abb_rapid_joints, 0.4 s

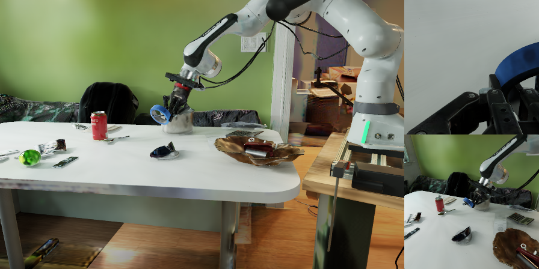R joints -14 50 24 -89 19 150 62, 751 140 97, 21 46 -86, 94 14 30, 14. Camera -30 1141 352, 51 -83 -25, -85 -52 0
MoveAbsJ [-13.9,49.6,24.1,-89.4,18.5,149.7,61.8], vmax, fine, tool0;
g_MoveTo 14.3;

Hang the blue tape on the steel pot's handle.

MoveAbsJ [-15.4,51.7,24.5,-87.5,18.7,148.7,59.6], vmax, fine, tool0;
g_MoveTo 0.0;
